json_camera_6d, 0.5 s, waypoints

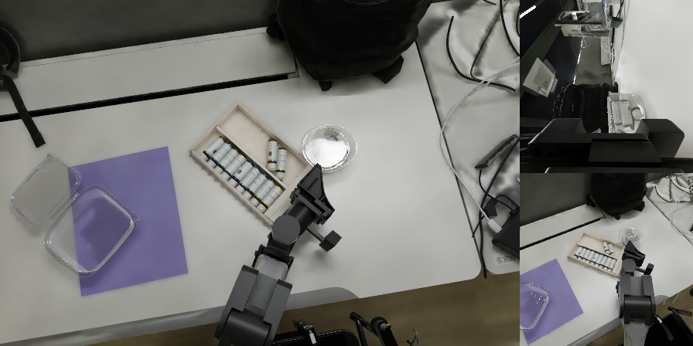R 130 -6 1043, 65 -71 26, -5 31 95, 32. Camera 1089, 0 -28 -96
{"arm": {"position": [0.130, -0.006, 1.043], "rotation": [0.756, 0.632, -0.168, -0.045, 0.307, 0.951], "gripper": 0.032}}

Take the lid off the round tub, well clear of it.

{"arm": {"position": [0.132, -0.013, 1.053], "rotation": [0.770, 0.614, -0.173, -0.054, 0.334, 0.941], "gripper": 0.000}}
